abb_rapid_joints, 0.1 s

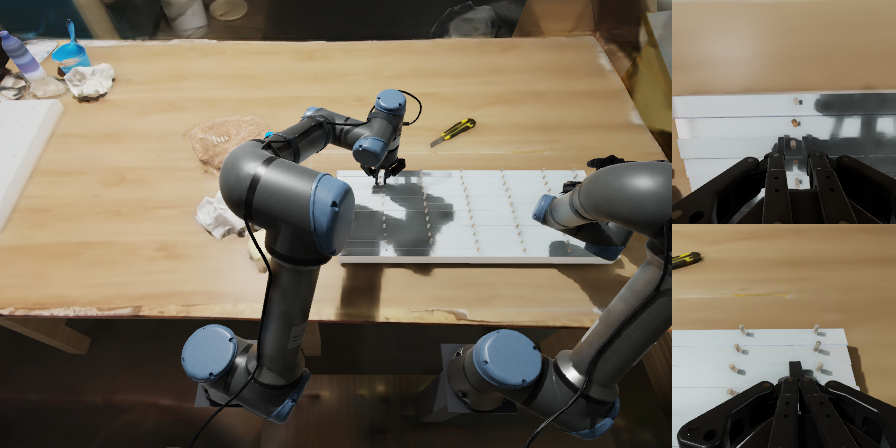R joints -119 -122 -118 11 111 -23, 554 -662 58, 71 1 -71, 1 -100 0, 0. L joints -113 -122 -87 -60 90 -24, 561 -81 65, 0 0 -100, 1 -100 0, 20. Camera -191 29 1043, 52 2 -86, 2 -100 -1
T_ROB_R: MoveAbsJ [-119.4,-122.3,-118.2,11.3,110.9,-23.0], vmax, fine, tool0;
T_ROB_R: g_MoveTo 0.0;
T_ROB_L: MoveAbsJ [-113.0,-122.3,-87.3,-60.2,90.1,-24.5], vmax, fine, tool0;
T_ROB_L: g_MoveTo 19.9;

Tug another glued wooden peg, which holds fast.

T_ROB_R: MoveAbsJ [-119.2,-122.5,-117.8,11.4,110.8,-22.8], vmax, fine, tool0;
T_ROB_L: MoveAbsJ [-113.0,-122.5,-87.5,-60.0,90.1,-24.5], vmax, fine, tool0;
T_ROB_L: g_MoveTo 20.4;
